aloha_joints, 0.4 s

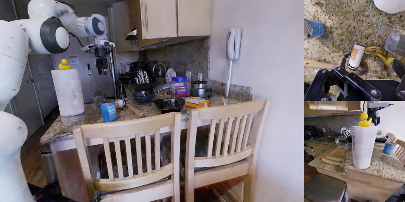R joints 3 28 13 -61 -4 84 45, 653 143 231, -8 1 -100, 53 85 -3, 88. Camera -165 -552 330, 88 39 -27, 39 -92 -6
[0.048, 0.486, 0.227, -1.070, -0.068, 1.474, 0.793, 1.00]

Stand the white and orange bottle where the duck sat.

[-0.012, 0.558, 0.206, -1.094, 0.015, 1.542, 0.836, 1.00]
